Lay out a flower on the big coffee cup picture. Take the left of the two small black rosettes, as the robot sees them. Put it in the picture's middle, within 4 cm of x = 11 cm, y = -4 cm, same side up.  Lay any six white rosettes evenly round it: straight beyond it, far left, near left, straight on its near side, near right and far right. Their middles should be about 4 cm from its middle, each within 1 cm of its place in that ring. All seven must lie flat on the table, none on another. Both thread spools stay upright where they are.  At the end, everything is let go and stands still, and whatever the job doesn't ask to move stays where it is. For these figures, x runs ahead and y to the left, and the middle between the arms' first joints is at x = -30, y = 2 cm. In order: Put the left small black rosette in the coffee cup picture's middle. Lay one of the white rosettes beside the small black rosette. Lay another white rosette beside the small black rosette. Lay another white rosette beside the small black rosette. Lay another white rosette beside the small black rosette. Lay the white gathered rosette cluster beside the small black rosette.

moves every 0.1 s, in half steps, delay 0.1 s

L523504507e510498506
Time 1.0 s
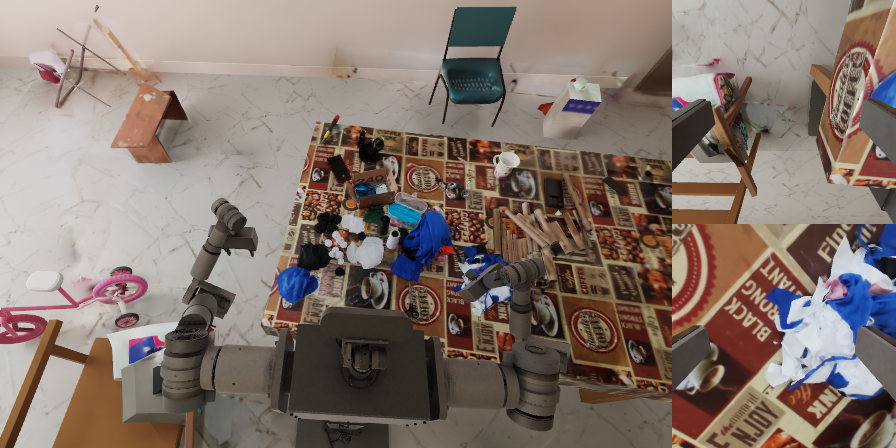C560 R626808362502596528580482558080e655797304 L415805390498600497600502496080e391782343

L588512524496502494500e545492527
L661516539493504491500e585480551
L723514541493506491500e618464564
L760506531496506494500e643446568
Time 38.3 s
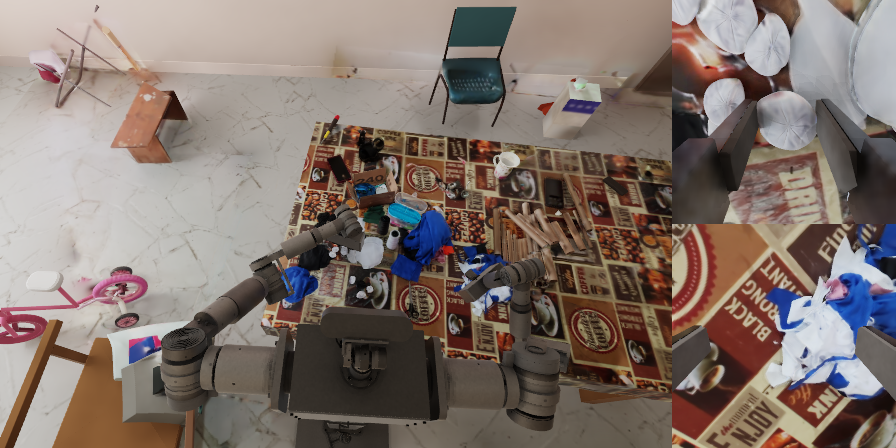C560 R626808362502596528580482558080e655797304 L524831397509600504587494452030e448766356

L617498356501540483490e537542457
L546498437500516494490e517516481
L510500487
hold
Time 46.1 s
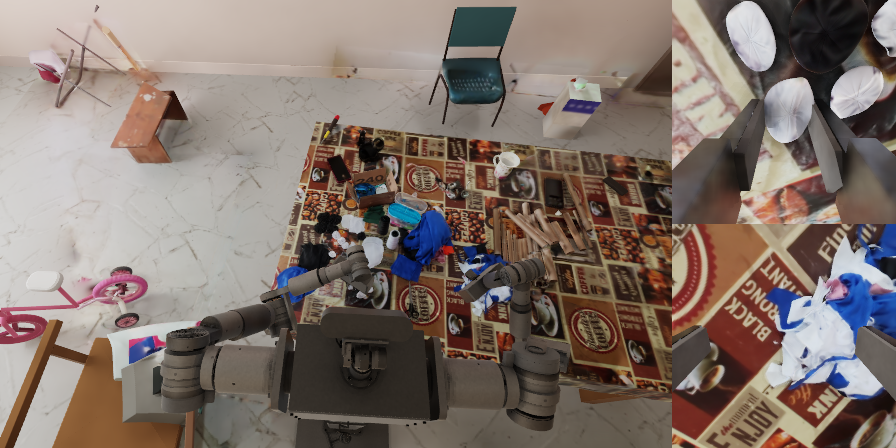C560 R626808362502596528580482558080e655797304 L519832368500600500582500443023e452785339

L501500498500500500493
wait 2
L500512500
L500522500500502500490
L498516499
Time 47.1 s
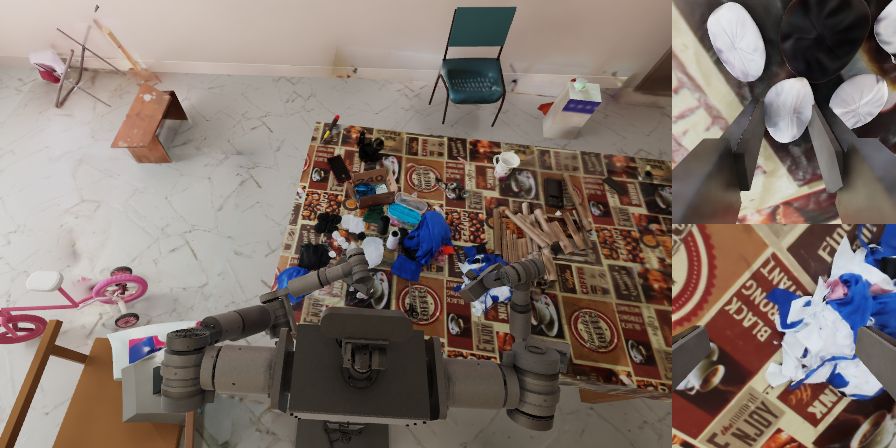C560 R626808362502596528580482558080e655797304 L521835368501600500582499442023e452786338

L498504499500500500514
L500502500500500500507
hold
hold
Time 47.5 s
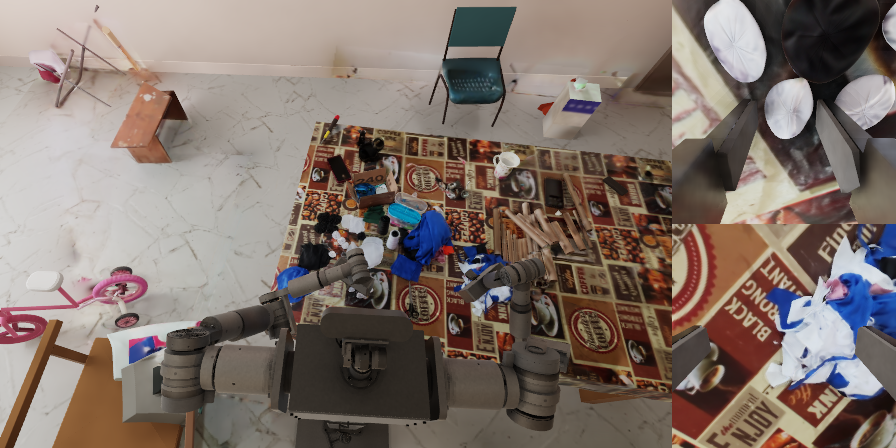C560 R626808362502596528580482558080e655797304 L521836368501600500582499442030e451787338

hold
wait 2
L500486500
L501470503
L503460503500500500516
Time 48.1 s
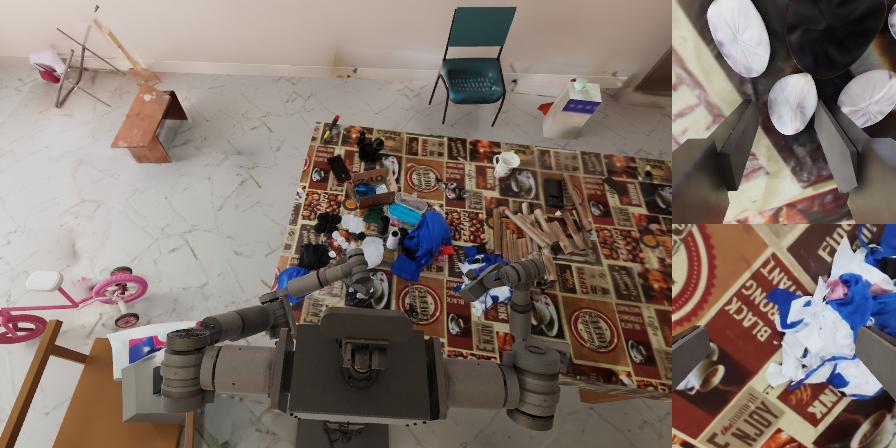C560 R626808362502596528580482558080e655797304 L519835368500600500581500442030e452786338

L503454503500500500516
L504472502
L504492502
hold
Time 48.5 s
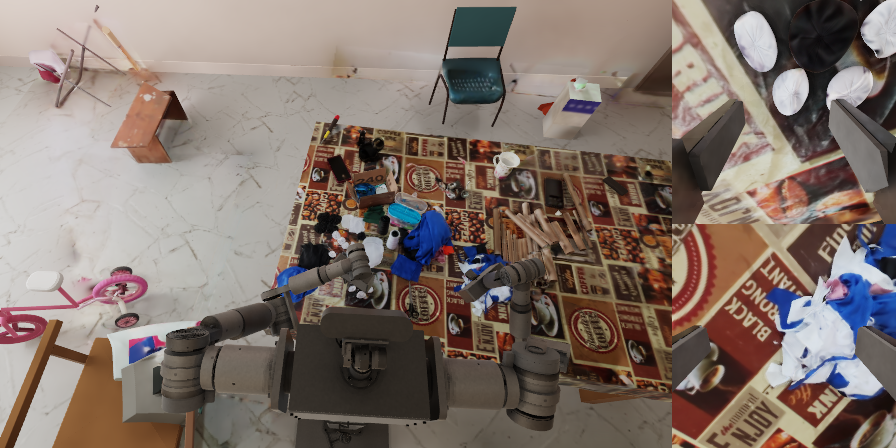C560 R626808362502596528580482558080e655797304 L520829369500600500581500442046e453784340

hold
L498500504500502500500e497500501
L494502515500508500500e495496507
L490506528500514500500e490490513
L482510542499520502500e487486521
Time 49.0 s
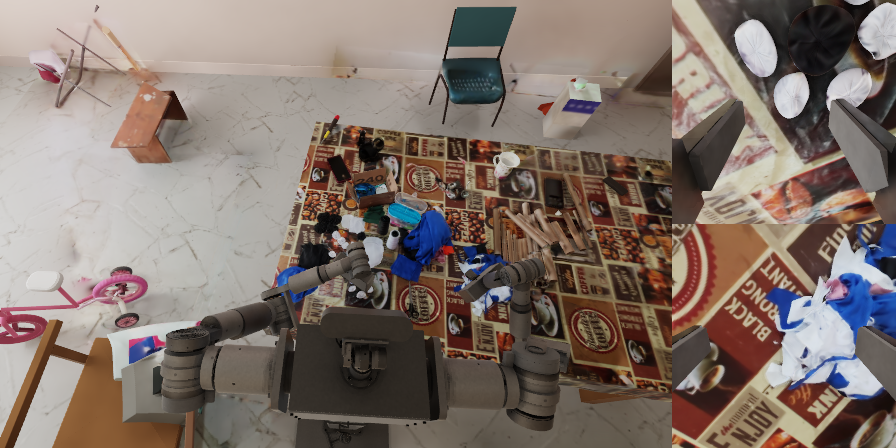C560 R626808362502596528580482558080e655797304 L520829370501600500578499438046e453783341

L474510556498524504500e485480526
L470508566499526502500e481476529
L466508570502530501500e479476530
L463506573501530503500e478474532
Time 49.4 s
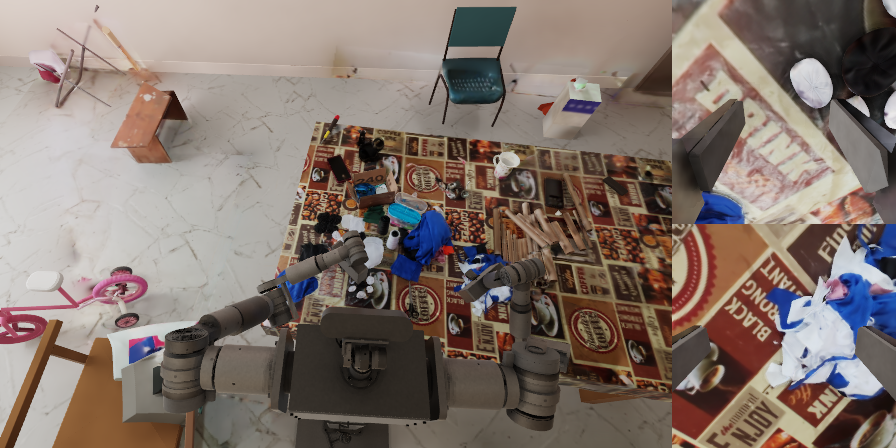C560 R626808362502596528580482558080e655797304 L514831384500600500561500421046e449778347

L460504574499530502500e481470531
L460500574500528500500e479470530
L463498569501526498500e478472528
L466496562501522498500e482474523
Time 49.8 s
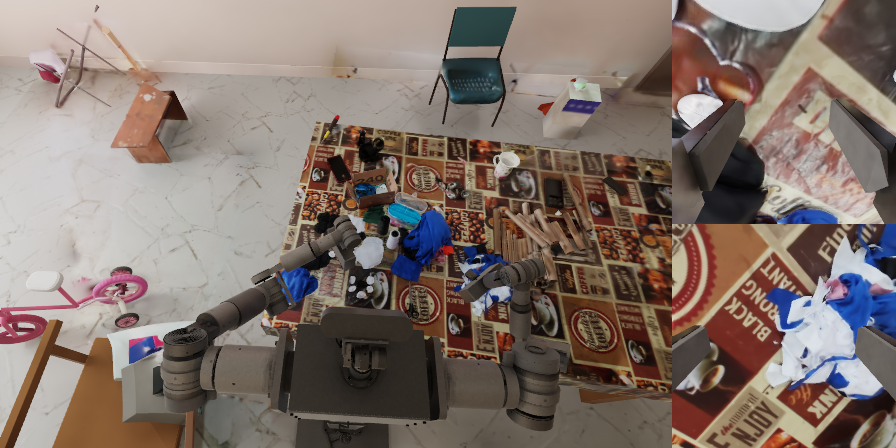C560 R626808362502596528580482558080e655797304 L507832399500600499540500408046e445773353

L468494550500518500500e486478518
L476494538500514500500e489484515
L486496524503506499500e492490510
L494498510e495498502
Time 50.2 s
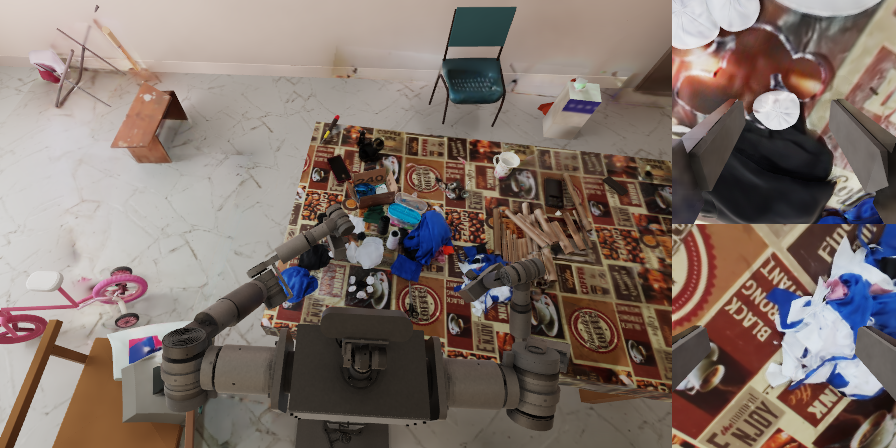C560 R626808362502596528580482558080e655797304 L502832406500600500531500405046e443769356

hold
hold
hold
hold
L503512497498500499493
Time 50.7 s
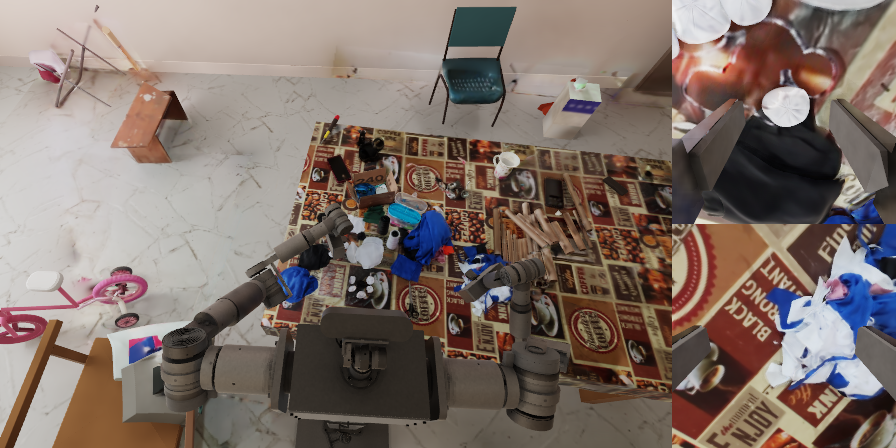C560 R626808362502596528580482558080e655797304 L502832407500600500531500405046e442769356

L506522496498500499493
L506524496
L503522497
L499520497e494498504
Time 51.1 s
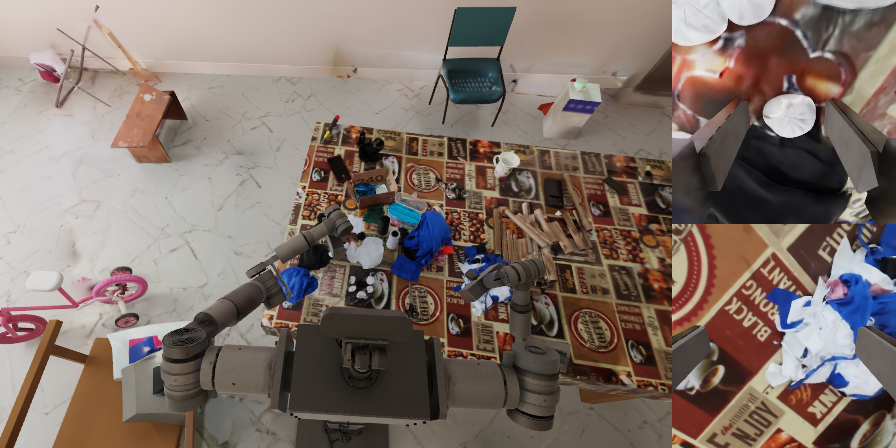C560 R626808362502596528580482558080e655797304 L502835408501600500531500405041e442770356

L498516499e491496505
L495508502
L496504500
L498502499499498502480
